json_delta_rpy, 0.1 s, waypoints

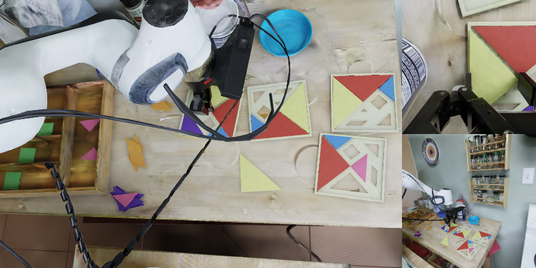R 489 -10 15, -1 0 -100, -99 16 1, 59. Camera 144 -205 856, 28 24 -93, 7 -97 -23

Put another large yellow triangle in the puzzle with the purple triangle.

{"arm": {"rotation": {"roll": 0.1, "pitch": -0.3, "yaw": -0.1}, "grip": 0.58}}
